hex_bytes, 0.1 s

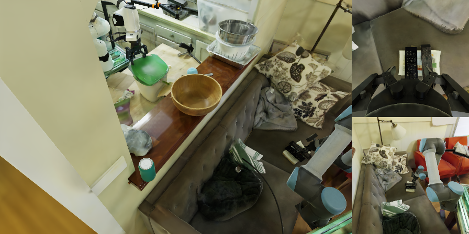R 972 1493 879, -26 92 28, 84 7 54, 84. Camera 1726, 0 78 63, 100 0 0

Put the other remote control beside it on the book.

800800800800800800017
